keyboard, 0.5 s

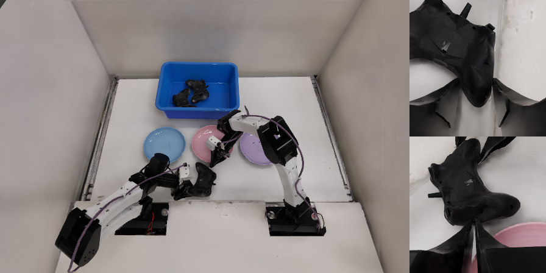R 21 911 367, -65 34 -68, -71 5 70, 2. L -68 929 268, 88 48 -1, 10 -21 -97, 46. Camera 967, -1 87 49, 100 1 0

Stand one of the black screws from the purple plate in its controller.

R> d1 f1 l1 x2 L> x3
